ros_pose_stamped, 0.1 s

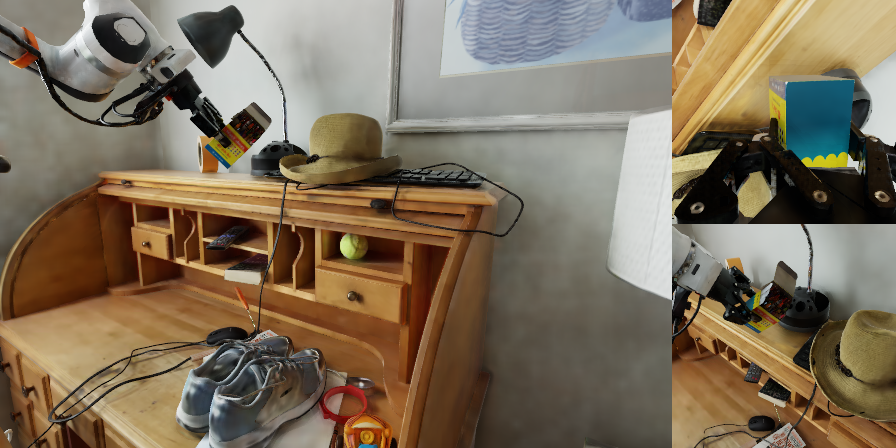R 742 78 516, 67 -15 -73, 58 71 39, 62. Camera 233 -665 473, 77 61 -19, 62 -78 1
pose: {position: {x: 0.7419, y: 0.0783, z: 0.5163}, orientation: {x: 0.372, y: 0.852, z: 0.070, w: 0.361}}
gripper: {position: 0.0618}

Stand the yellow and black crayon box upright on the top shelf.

pose: {position: {x: 0.7402, y: 0.1127, z: 0.5166}, orientation: {x: 0.281, y: 0.846, z: 0.059, w: 0.450}}
gripper: {position: 0.0216}
